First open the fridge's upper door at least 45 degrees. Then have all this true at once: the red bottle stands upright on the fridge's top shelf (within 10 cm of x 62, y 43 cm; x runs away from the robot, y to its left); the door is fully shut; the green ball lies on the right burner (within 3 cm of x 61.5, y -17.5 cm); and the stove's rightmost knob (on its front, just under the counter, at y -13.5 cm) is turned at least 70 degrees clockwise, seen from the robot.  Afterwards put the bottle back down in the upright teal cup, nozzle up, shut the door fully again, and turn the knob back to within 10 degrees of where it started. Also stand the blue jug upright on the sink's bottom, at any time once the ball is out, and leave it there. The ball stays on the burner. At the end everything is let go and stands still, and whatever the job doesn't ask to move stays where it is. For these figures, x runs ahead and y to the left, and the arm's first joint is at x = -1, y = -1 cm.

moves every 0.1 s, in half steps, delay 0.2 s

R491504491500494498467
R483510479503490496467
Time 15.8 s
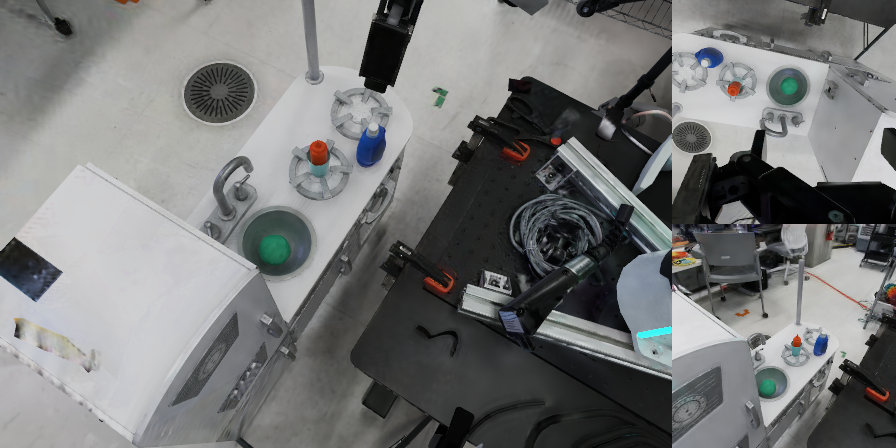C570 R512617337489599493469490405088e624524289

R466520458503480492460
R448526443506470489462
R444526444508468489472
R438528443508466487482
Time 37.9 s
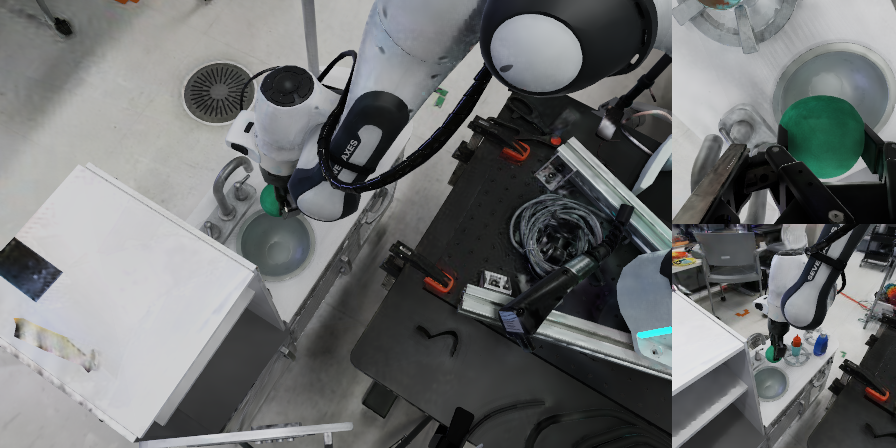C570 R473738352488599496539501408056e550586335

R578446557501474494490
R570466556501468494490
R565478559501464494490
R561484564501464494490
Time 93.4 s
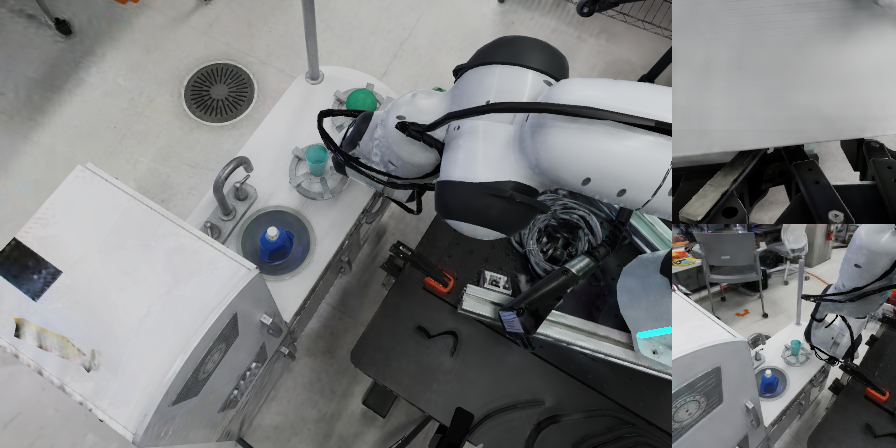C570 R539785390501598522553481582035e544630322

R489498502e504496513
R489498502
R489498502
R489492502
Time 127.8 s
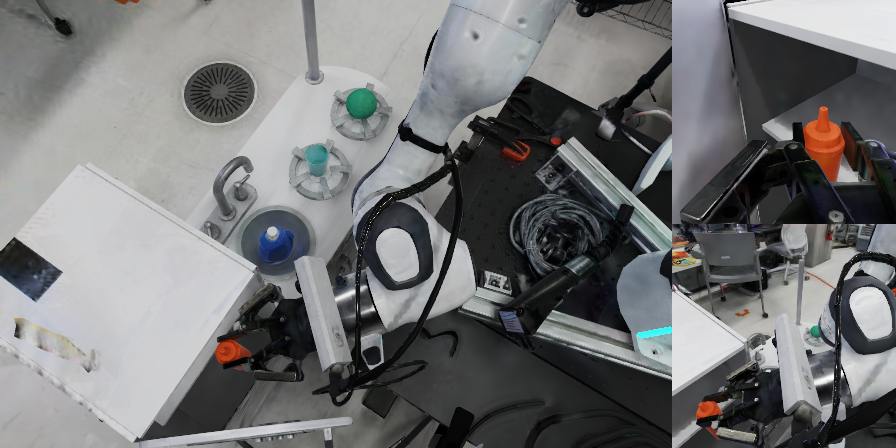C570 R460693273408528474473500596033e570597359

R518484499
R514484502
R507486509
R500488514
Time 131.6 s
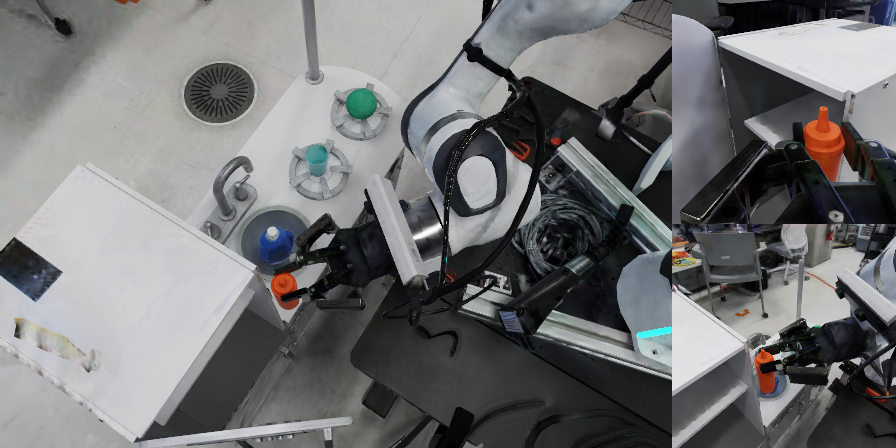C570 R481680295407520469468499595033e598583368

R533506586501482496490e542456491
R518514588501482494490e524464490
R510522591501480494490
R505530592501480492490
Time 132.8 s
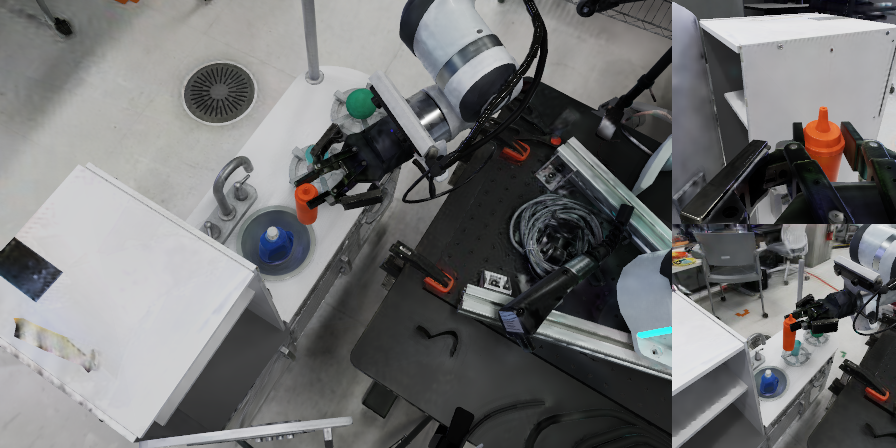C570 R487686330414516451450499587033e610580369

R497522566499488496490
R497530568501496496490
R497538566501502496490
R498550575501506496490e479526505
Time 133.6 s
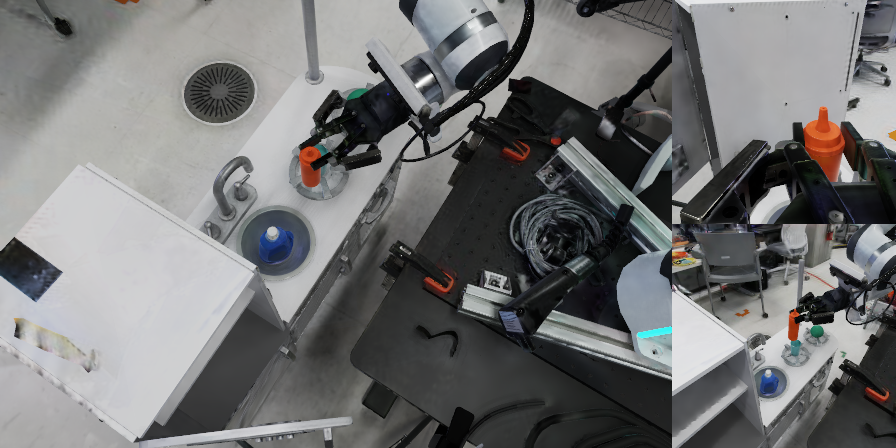C570 R488696350415518450449498586033e606584370

R494546560500510498490
R494550564500512500490
R493552568500512500490
R495560578502516498490
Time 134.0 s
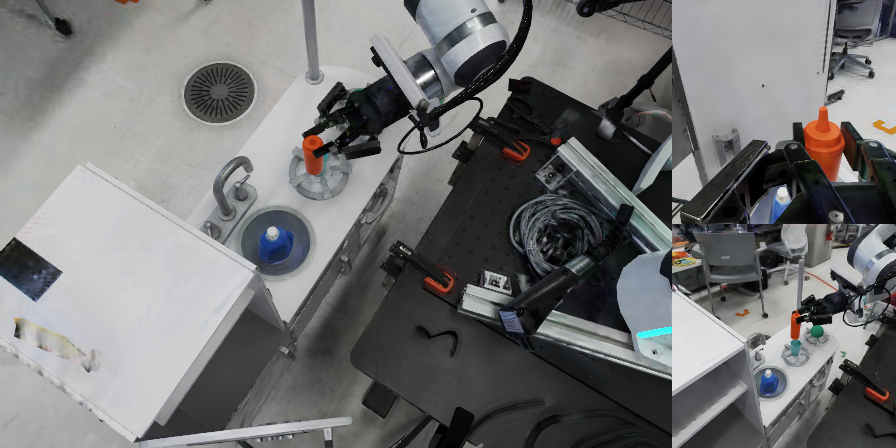C570 R488702359413520455454498589033e607589371

R496548562502512500490
R496552564502512500490
R494554564502512500490
R493556566502514500490
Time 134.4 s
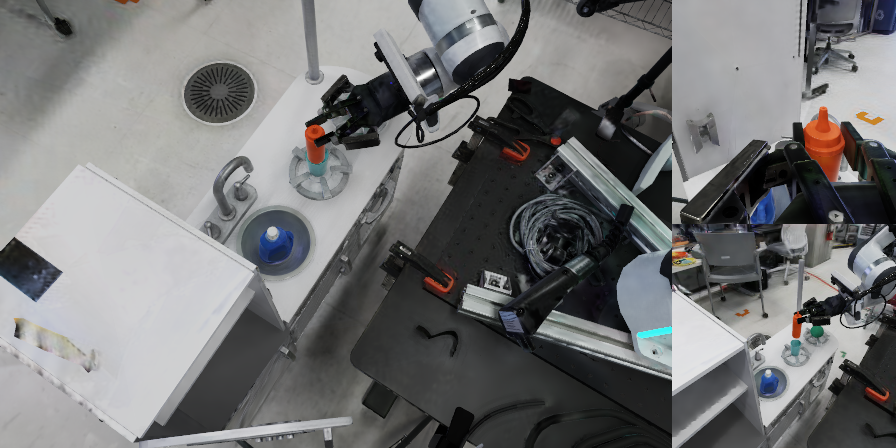C570 R489709368410520461460498592033e607596372

R493548554502512500490
R492548539502508500490e478538498
R492546527e474534498
R490544523
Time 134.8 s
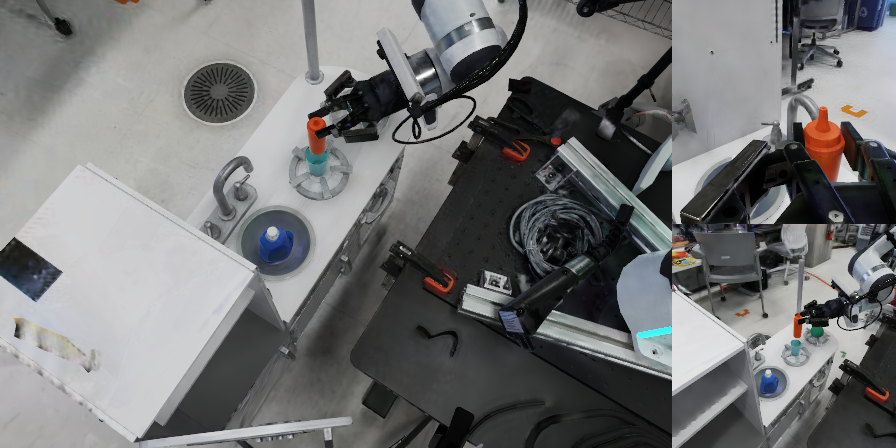C570 R489715375408521466465497594033e607602373

R491538519502504500490
R491532519
R494526515
R496524514
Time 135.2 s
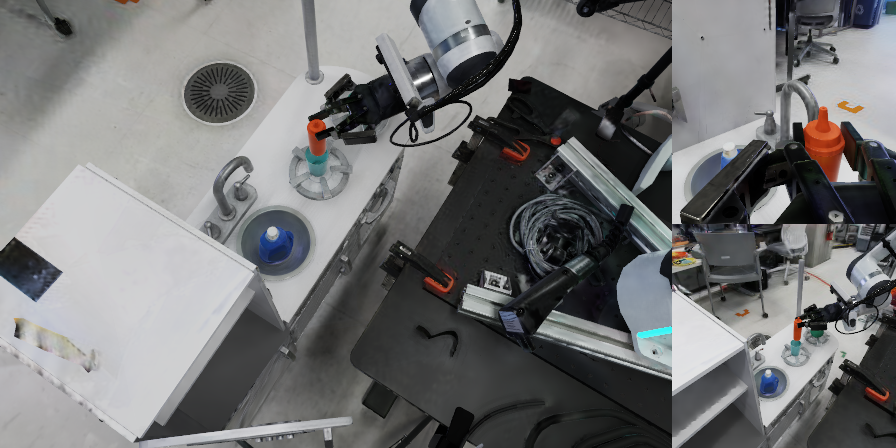C570 R489721377408521467466497594033e605606373

R496524512
R496524510
R496522510
R495516507
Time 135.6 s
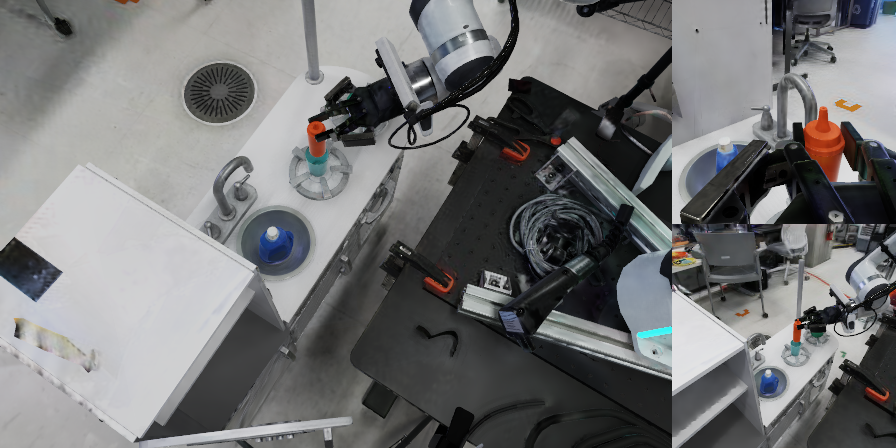C570 R489724378407521468467497594033e604609372

R495512507
R497508508
R497506508
R499506506
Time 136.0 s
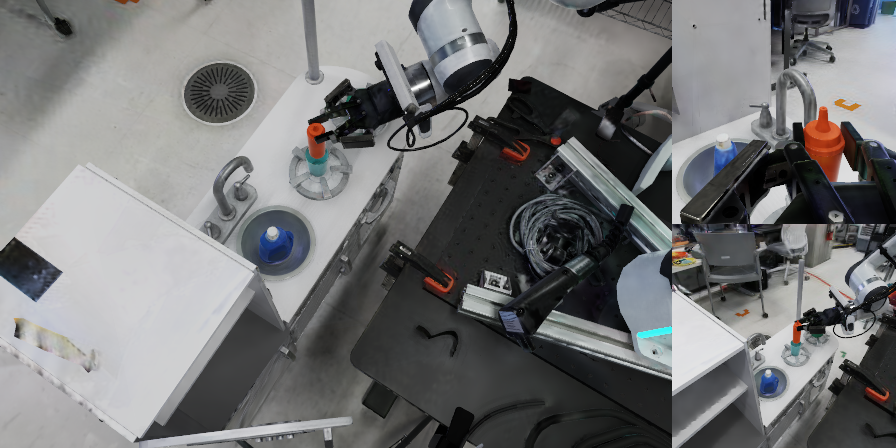C570 R488726378407521469467497595033e604610372

R499506506
R497506504
R497504504
hold
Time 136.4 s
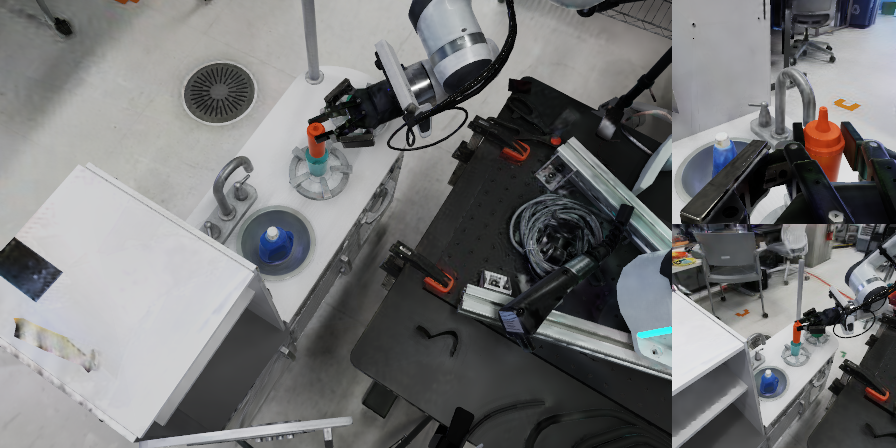C570 R488726379407521469467496594033e603611372

hold
hold
hold
hold
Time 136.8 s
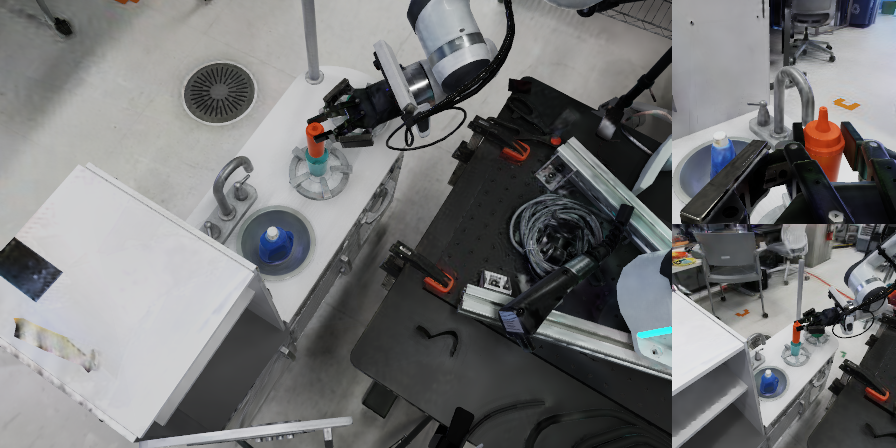C570 R488726379407521469467496594033e603611372

R500504500
R500510500
R498528500498500500490
R496546499
R496566499
R494578499e464564484
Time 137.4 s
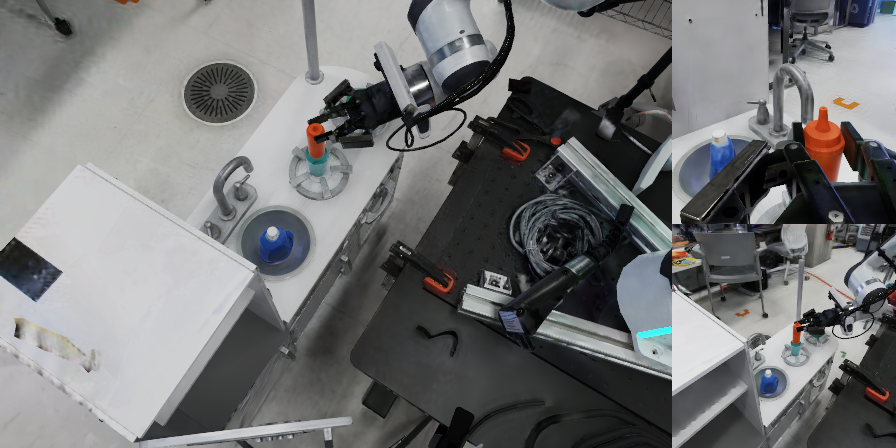C570 R488727379407521469468497595033e602611372

R496584499e459568479
R494584501
R491564503
R491546505
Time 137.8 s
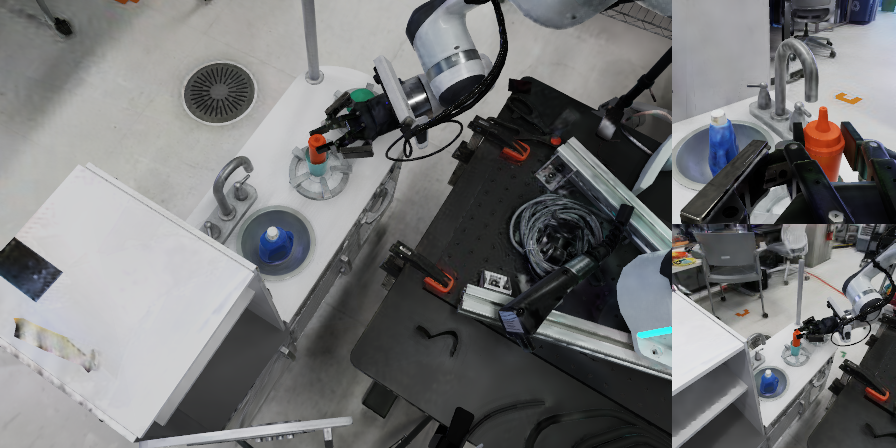C570 R489738379407521469467497595033e598620370

R493526507
R497514508e485510494
R499506506498502500525e485500495
R499504504498500498525
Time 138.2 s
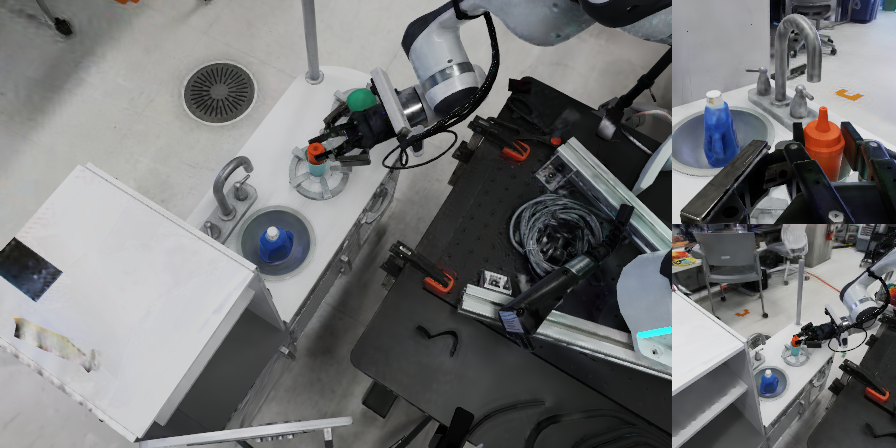C570 R488745379407521469467497594033e595626368

R497502504498500498525
R498500500500500498516
R500500498498500498507
R504500499
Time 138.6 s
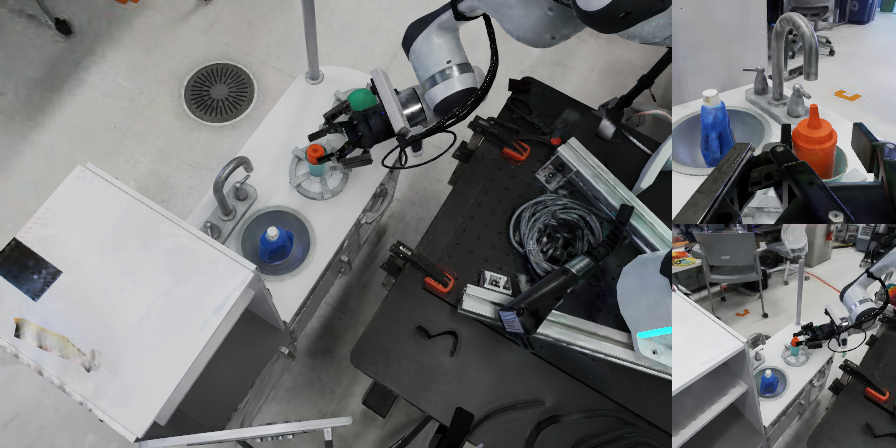C570 R488746379407520469468497595051e594627367

R514494502
R521484505
R537464510
R549444512
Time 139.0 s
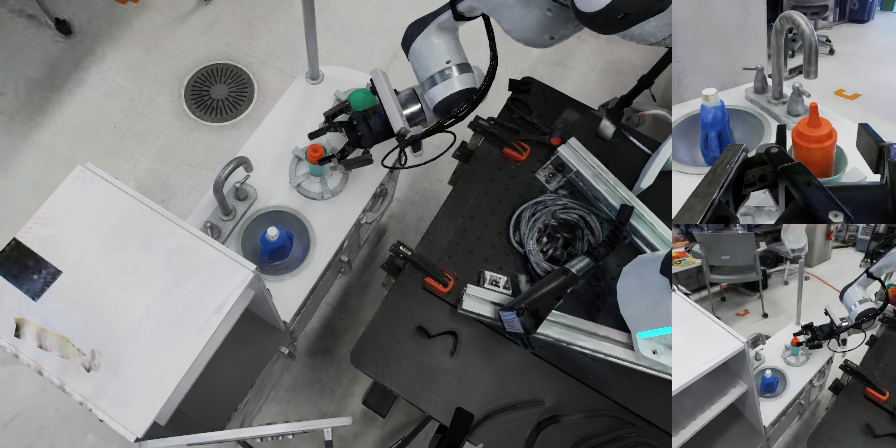C570 R488746380407521469468497595057e593626367

R549406510e526392525
R546376505e530364525
R535374496
R529384486
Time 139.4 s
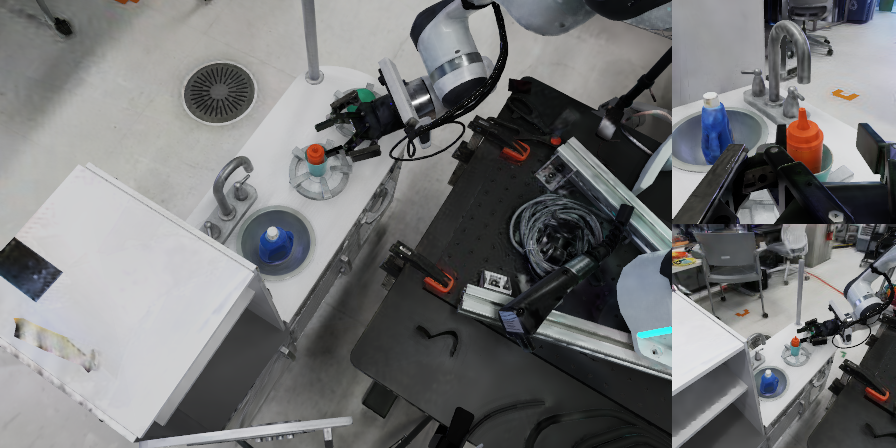C570 R492740383407520470469497595057e595620369

R524418478
R522452475
R520476477
R517490481
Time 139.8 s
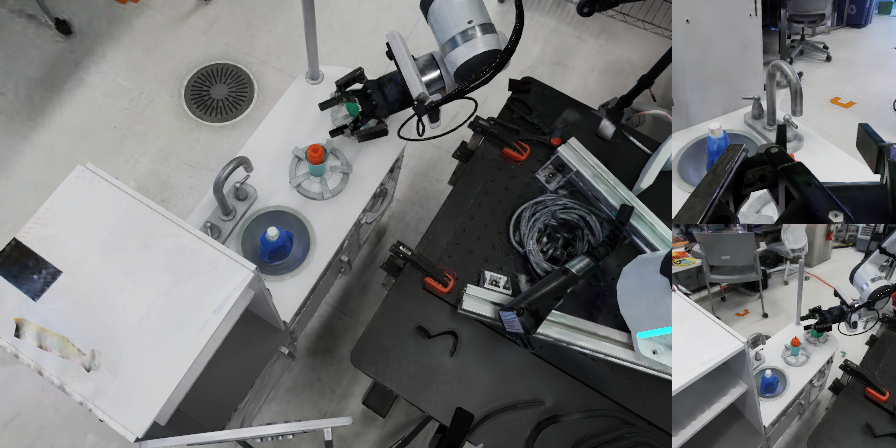C570 R494726385407520469468497595057e597606371

R514492486
R512492490
R509490495
R502490498
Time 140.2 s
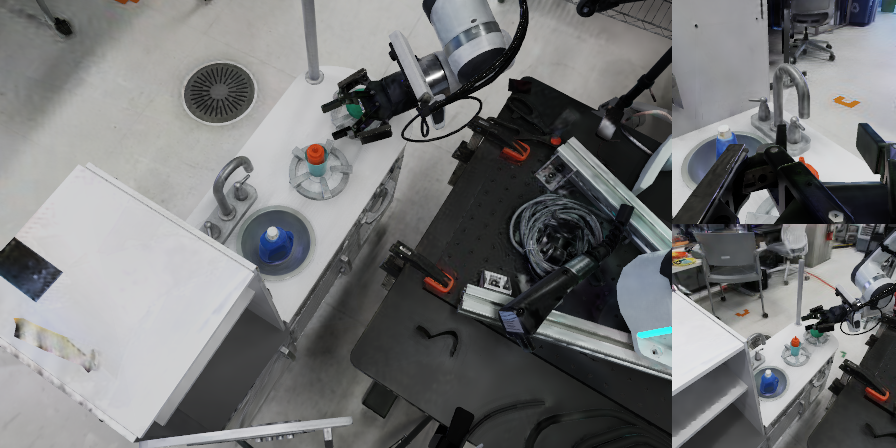C570 R495725382407521468467499595057e597604371

R498492500
R496496499
R496502499
R496506499
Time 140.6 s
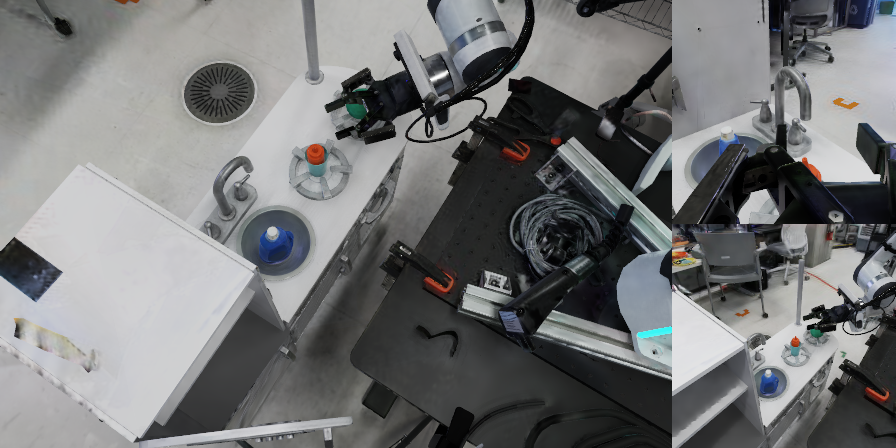C570 R496723382407520469468498595057e599603371

R498506502
R500506502
R500504502
R500504502
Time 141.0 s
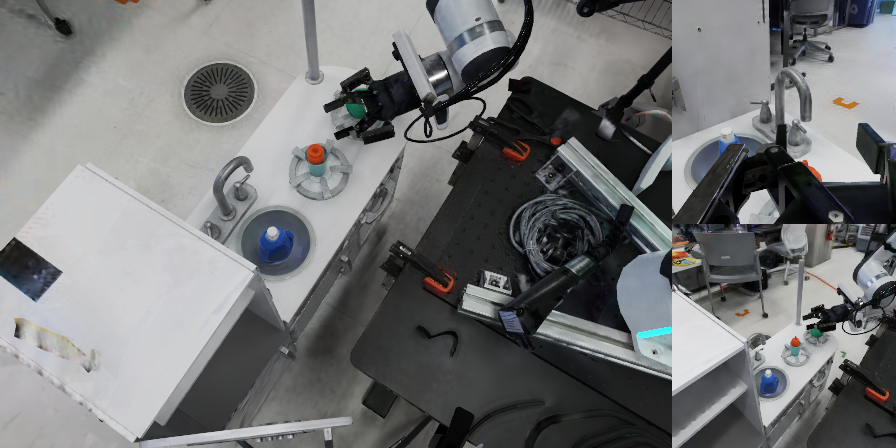C570 R496723382407521469468498595057e599602371

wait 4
R500484488500496500505
R502466476500492498505
R504428450500486498500
R508392426499478496500
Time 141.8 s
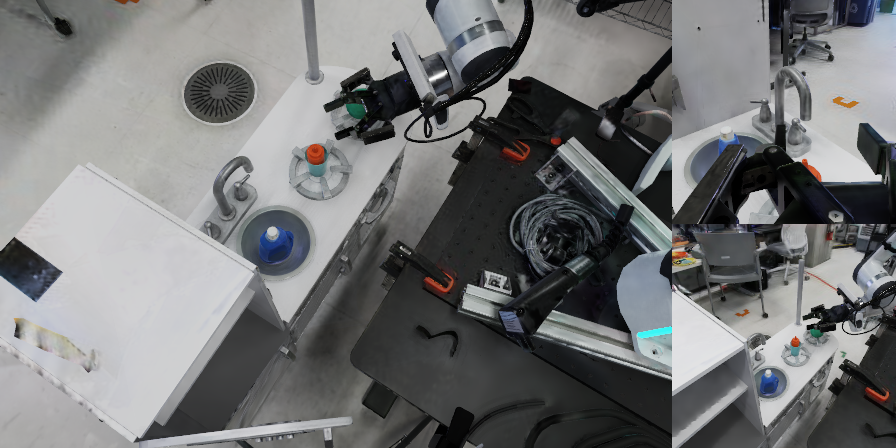C570 R496723382407521469468498595059e599602371

R514364411499472494500
R520350402500470490500
R525384423500476490500
R530392414500478490500
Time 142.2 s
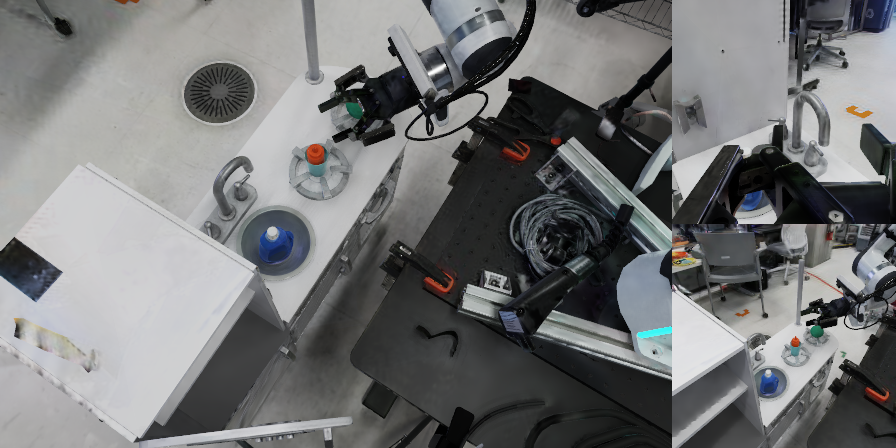C570 R494711374410520462461498592063e599591370

R532400400500478490500
R530416389498480489500
R526426387500484490500
R525438395500488488500e490404446
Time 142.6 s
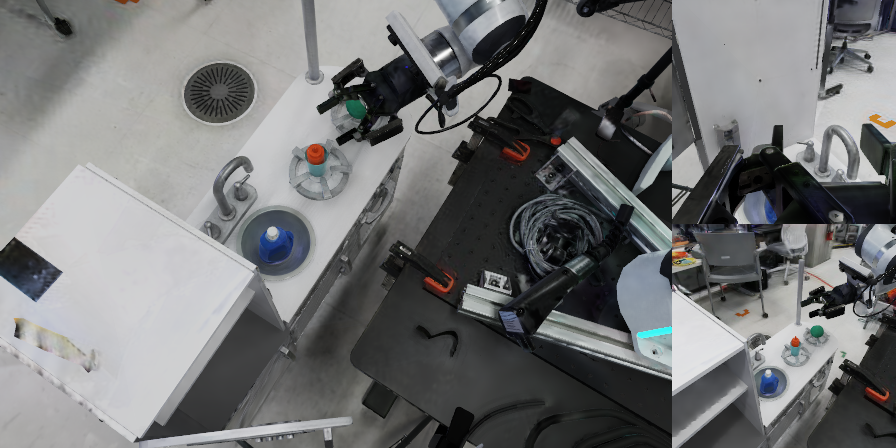C570 R495698364414523455453497588063e598577366

R523454423502492490500e491424454
R520456426503494492500
R516456424505494493500
R512452415505494493500
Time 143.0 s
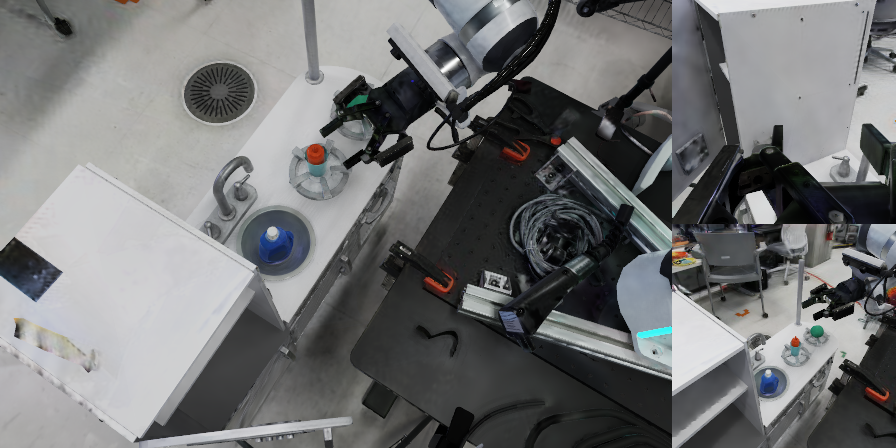C570 R497689349418525448447500585063e598565360

R509460429505494493500
R510458427505492493500
R510456425507492495500
R509452416507492495500
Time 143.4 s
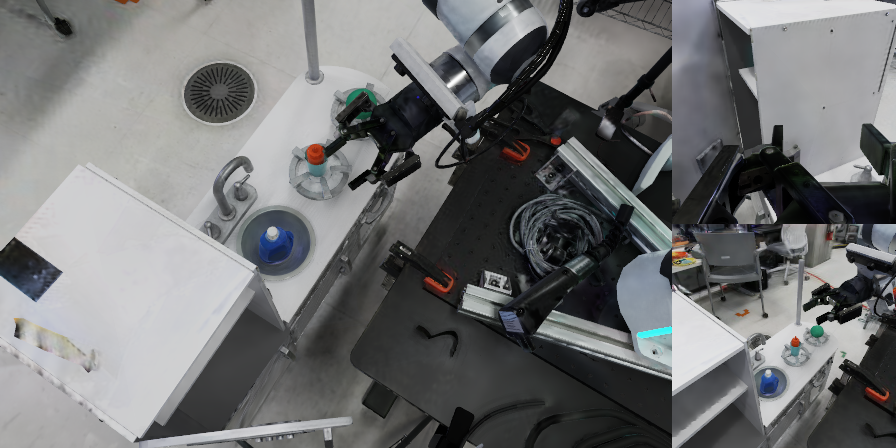C570 R499684337420527446444501583063e597558355

R509460433507494495500
R510464427507494495500
R510466423507494495500
R512466413507494495500
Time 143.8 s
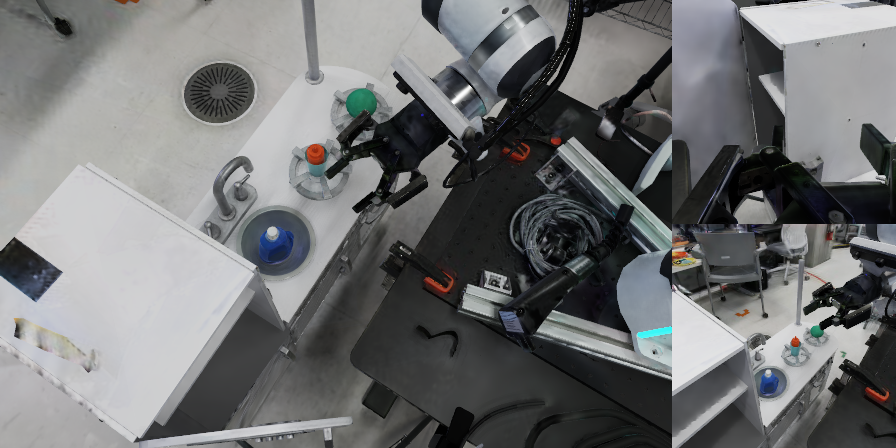C570 R500679325422528444441501581063e597552350

R509472431507494495500
R509472429507494497500
R510472425507494497500
R510472414507494497500
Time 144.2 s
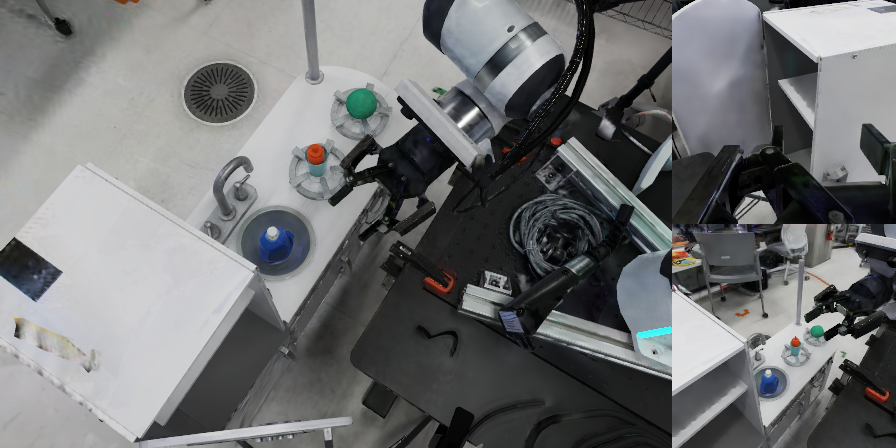C570 R502676313424530442439501580063e595547344

R509476431507494497500
R507474428507494497500
R508474426506494499500
R507472416506492499500
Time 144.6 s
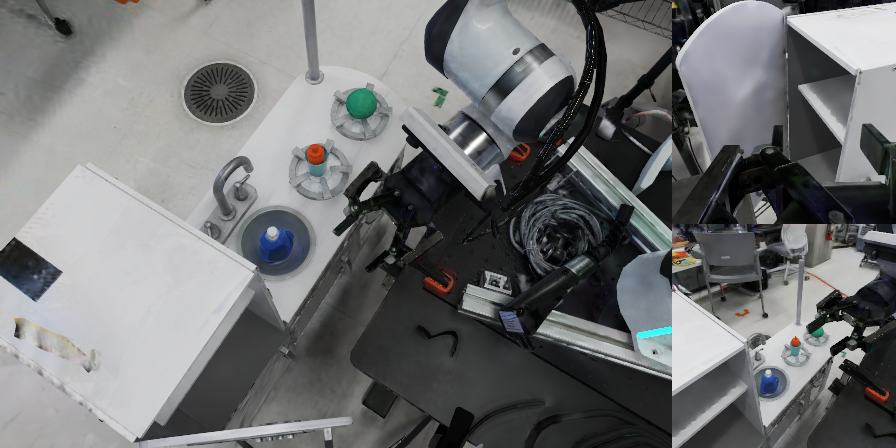C570 R504674302426531440438502578063e594543339

R507476432506494499500
R506474428506494499500
R504474426506494499500
R504472414506492499500
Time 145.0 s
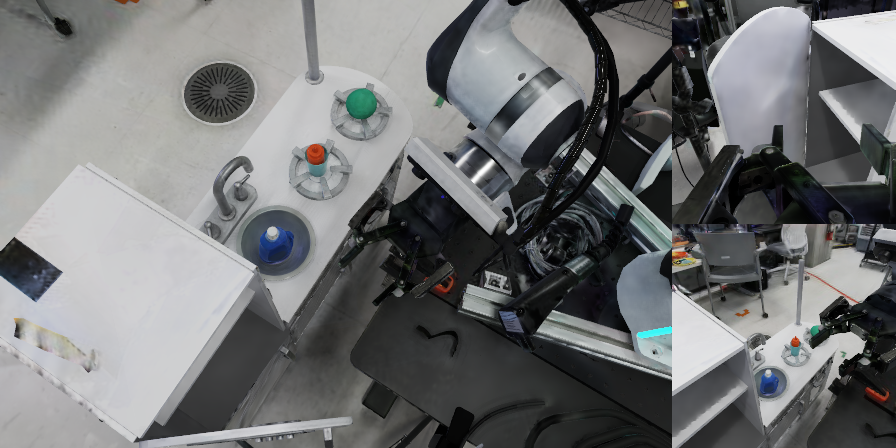C570 R506672290428532439436502576063e592539333

R503476434506494499500
R497482431506494501500
R491488428506496501500
R487492429
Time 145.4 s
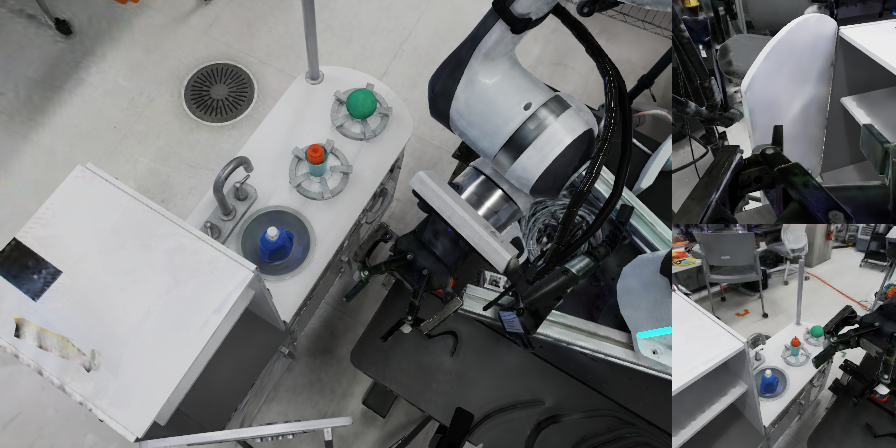C570 R507670278430534437434502575063e591537327

R483498418
R476502413
R473502427
R455508428
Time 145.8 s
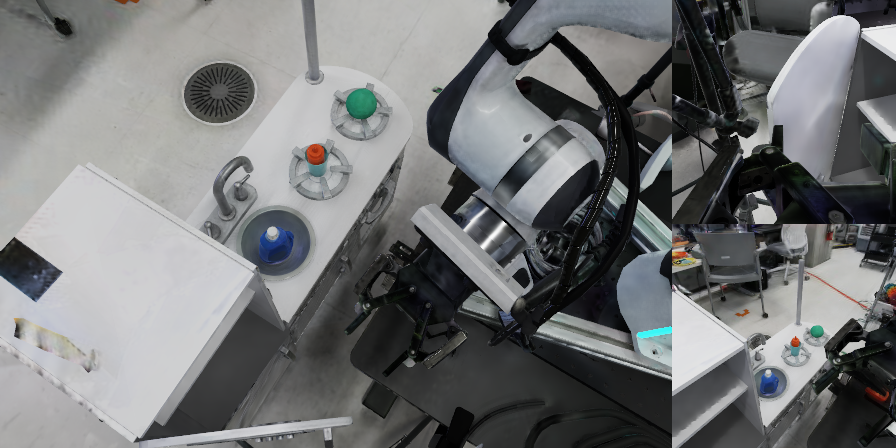C570 R508670269431535437433501574063e588536323

R436514431
R435510449
R425516447
R419522450
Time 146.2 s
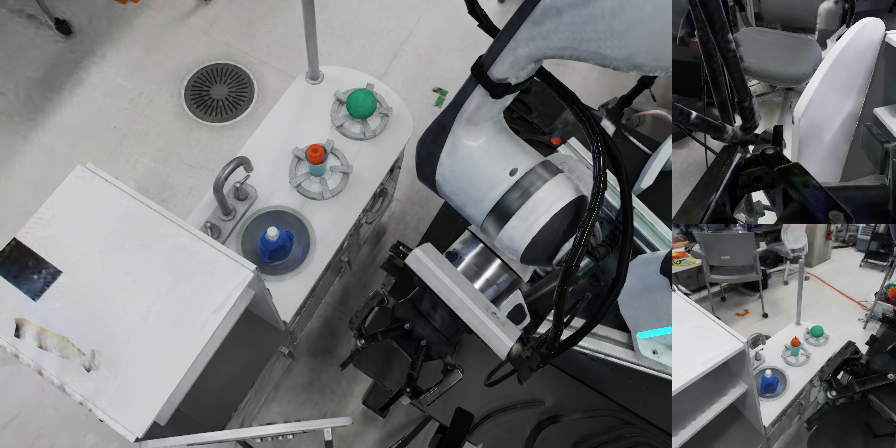C570 R506672259431536437432500574063e583538323

R416522491495500503500
R419518527
R435514538
R442506560498498502500
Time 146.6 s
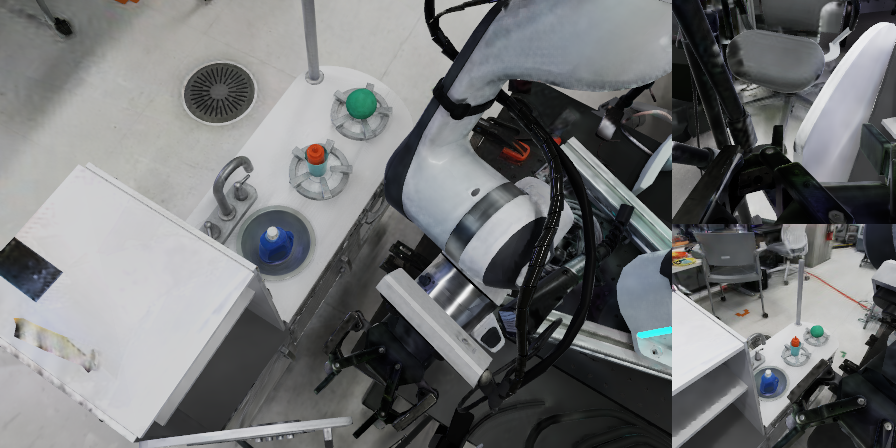C570 R499674252432536436432500573063e576543326

R442496572
R440488585496496499500
R446486572
R440482573496498501500
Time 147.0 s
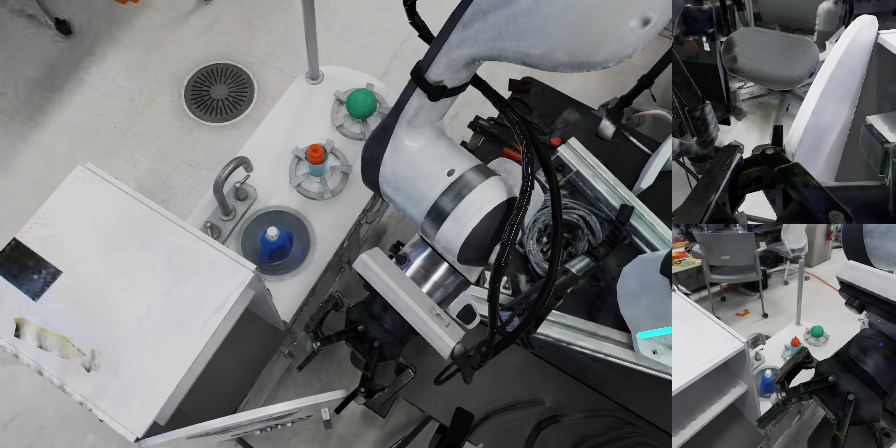C570 R492676260433536435430499572063e575547331

R434480570496496501500
R429478576496494501500
R438480559
R432480558
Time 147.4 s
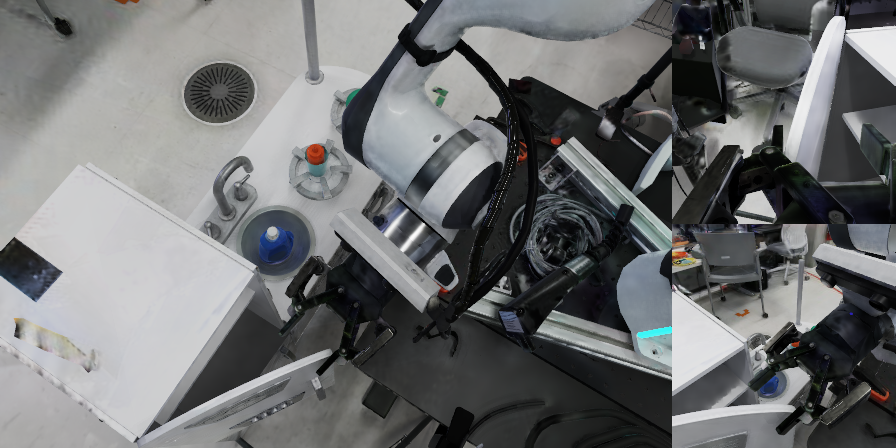C570 R487675271434536434429499570063e577547333

R428482557494496499500
R431486552494496499500
R420488554494496499500
R416492553496496499500
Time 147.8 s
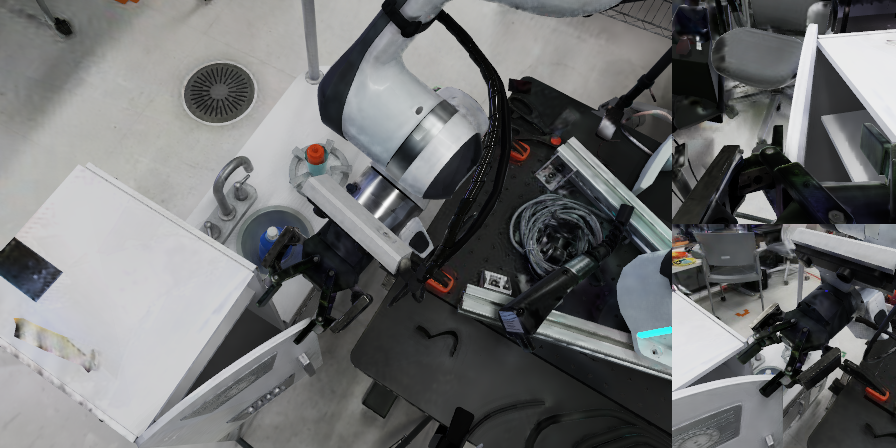C570 R479673280435536433428498569063e577548335

R418496545496496499500
R419500540
R427502529
R432504521496496499500
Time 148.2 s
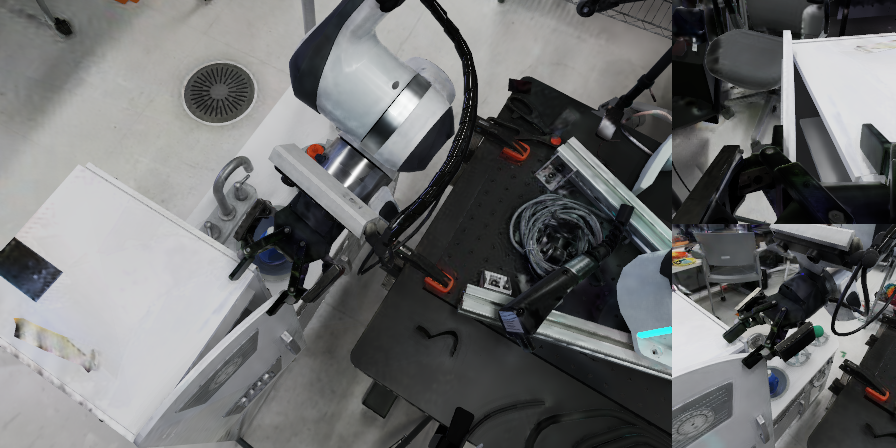C570 R471671288436535432427498568063e576550337

R443506515
R451506512
R462506508
R471504505
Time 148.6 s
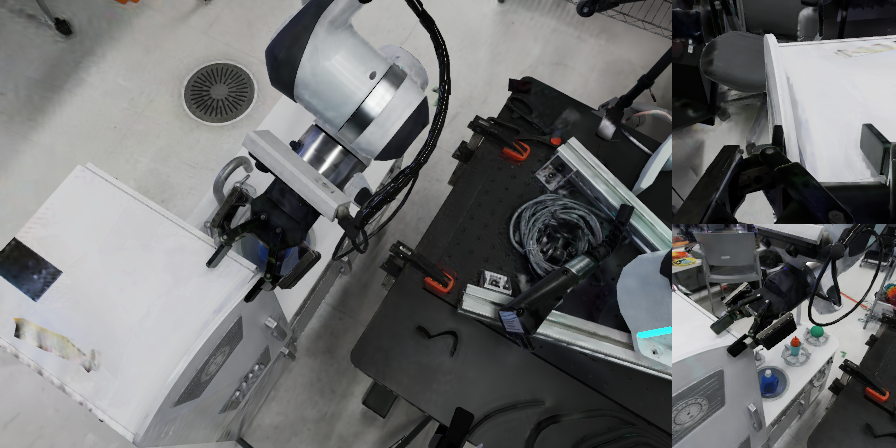C570 R464671291437535431426498567063e574553338

R477504502
R479504503
R488502498
R495502493
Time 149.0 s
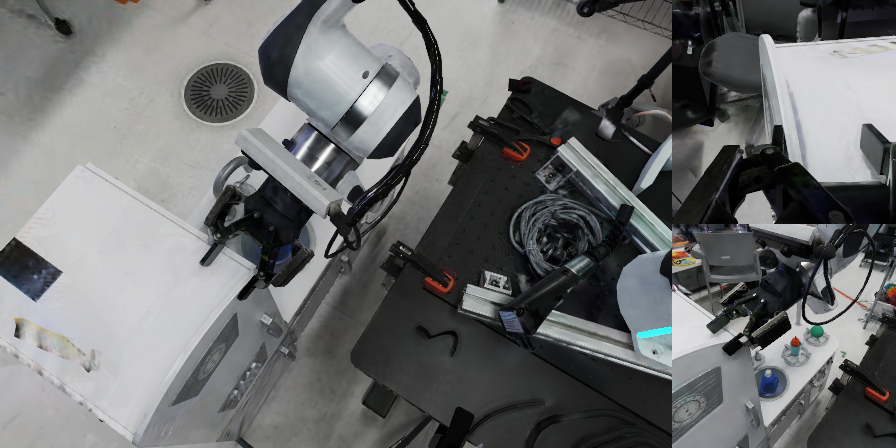C570 R462671292437534431426499567063e573555339

R514496490
R530490489
R546470505498500498510
R555446525498500500510
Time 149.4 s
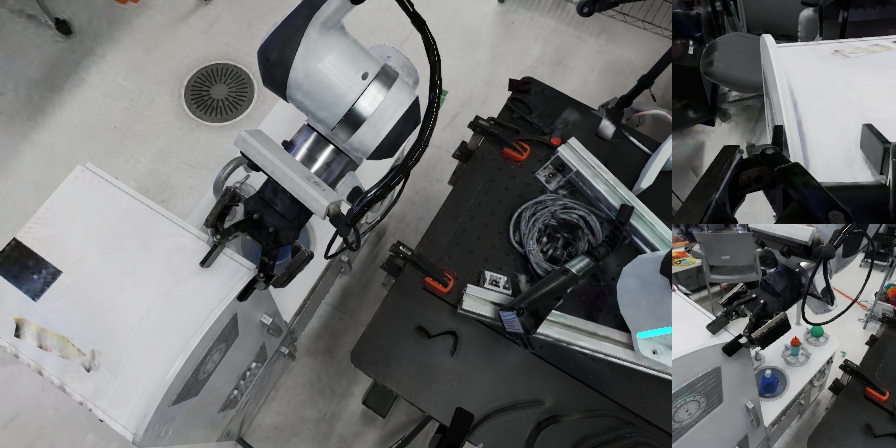C570 R463671291437535430425499567063e573554339

R565416547500502500523
R578394557500504498515
R590384557503504496514
R601382553505502495500
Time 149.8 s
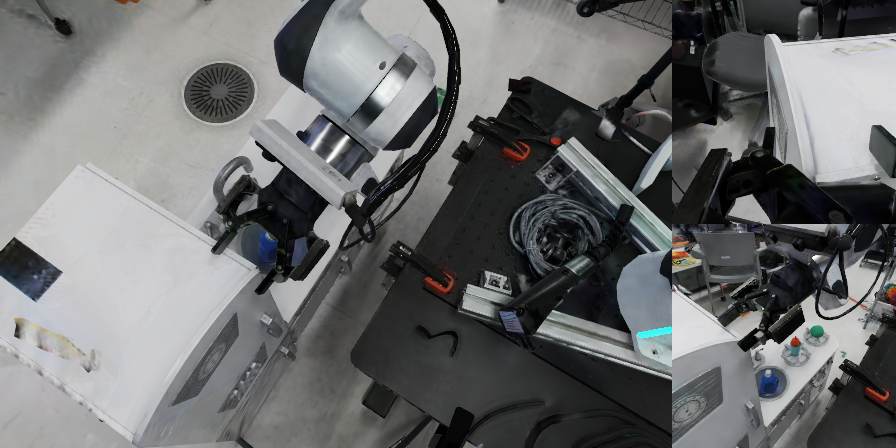C570 R467668295436535431427500568079e577550337

R585410528505500495500
R564442508503498494500
R542466491501496494500
R527480482499496496500
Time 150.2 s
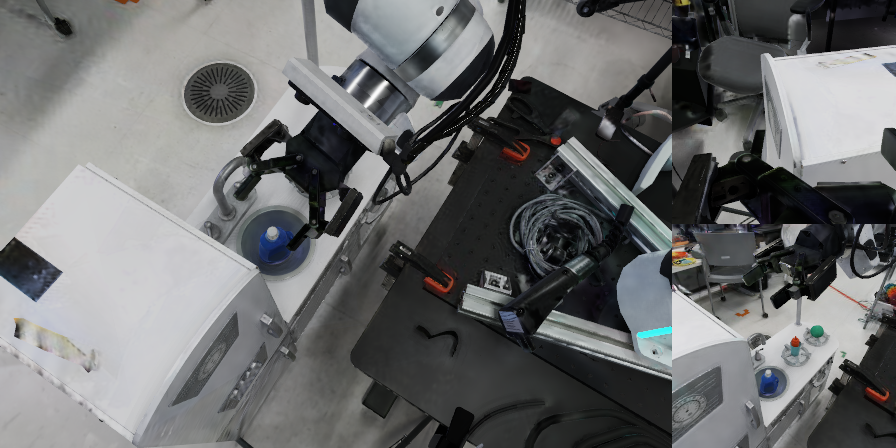C570 R476655305434536434429499570088e588538328

R519482485
R516484488
R511484494
R509486497
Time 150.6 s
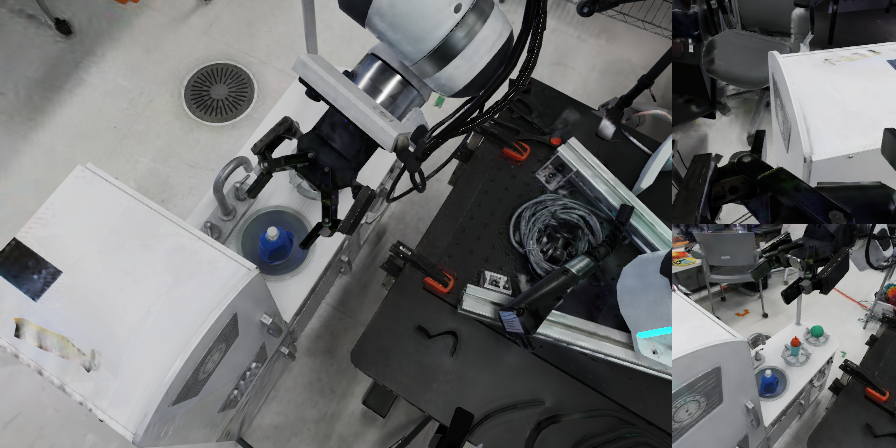C570 R480653304435539434429500570088e590534322

R504490501
R502496500
hold
hold
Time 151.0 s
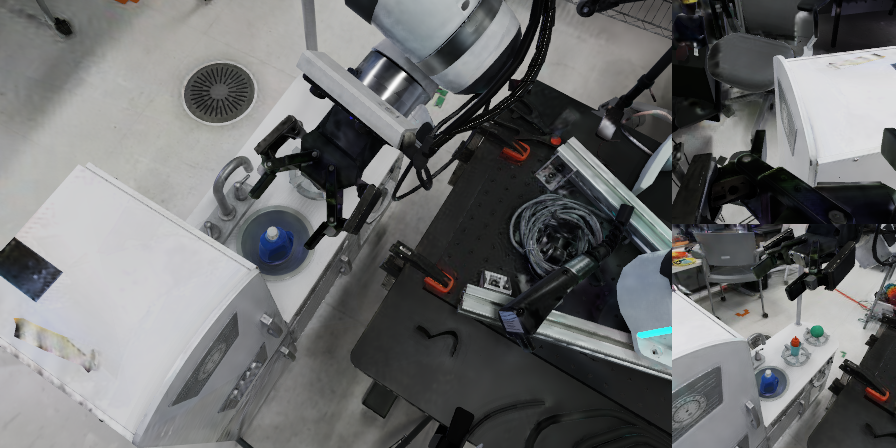C570 R481651303436538433428500569088e591533321

hold
hold
hold
hold
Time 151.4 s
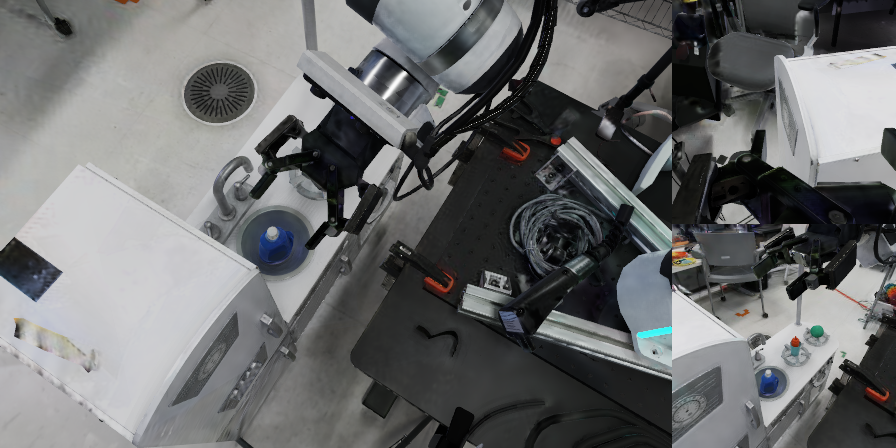C570 R481651303436538433428500569088e592533320

hold
hold
hold
hold
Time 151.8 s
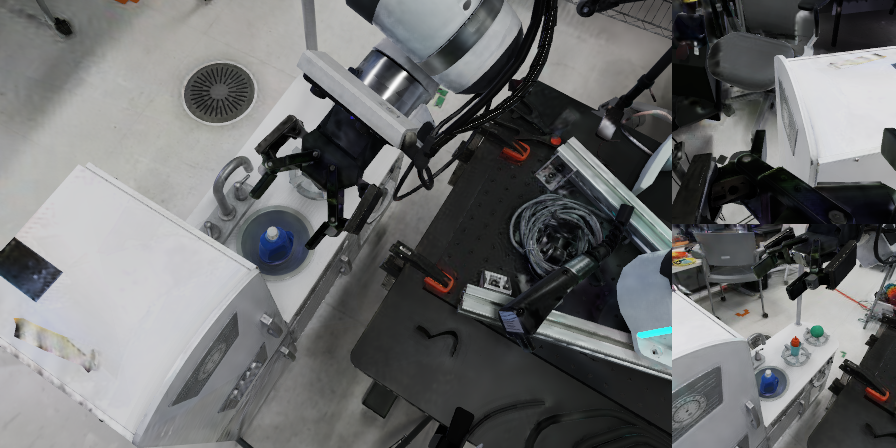C570 R481651303436538433428500569088e592533320

hold
hold
hold
hold
